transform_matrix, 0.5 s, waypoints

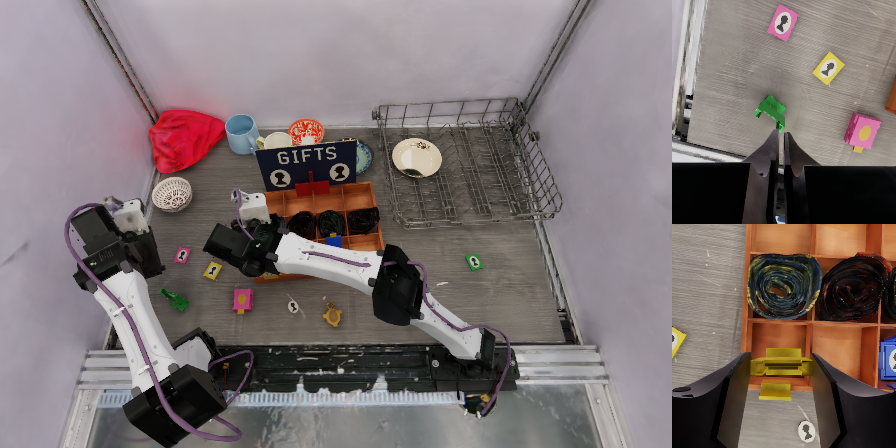R 262 178 146, 77 9 -64, 14 -99 4, 46. L 184 405 195, 55 16 -82, 27 -96 -1, 0. Camera -167 -5 978, 50 1 -87, -1 -100 -2
right matrix: 0.627 0.143 0.766 0.262 0.120 -0.989 0.086 0.178 0.769 0.038 -0.638 0.146; gripper: 0.046
left matrix: 0.790 0.270 0.551 0.184 0.219 -0.963 0.159 0.405 0.573 -0.005 -0.819 0.195; gripper: 0.000

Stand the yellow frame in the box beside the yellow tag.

right matrix: 0.579 0.105 0.808 0.265 0.057 -0.994 0.088 0.182 0.813 -0.005 -0.582 0.145; gripper: 0.000
left matrix: 0.790 0.271 0.550 0.184 0.219 -0.962 0.160 0.405 0.573 -0.006 -0.820 0.195
